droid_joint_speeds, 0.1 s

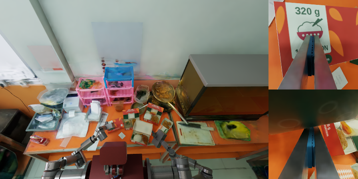R joints 107 -40 21 98 -46 -25 -127, 412 -293 66, 80 37 -47, 60 -50 62, 0. L joints -108 -94 145 -99 6 89 -73, 473 138 71, 48 -15 -86, 22 -93 29, 0. Camera -88 -70 1282, 66 -4 -75, -4 -100 2

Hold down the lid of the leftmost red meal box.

[0.26, 0.31, -0.23, 0.70, 0.66, -0.39, -0.48, 0.99, 0.00, 0.00, 0.00, 0.00, 0.00, 0.00, 0.00, 1.00]
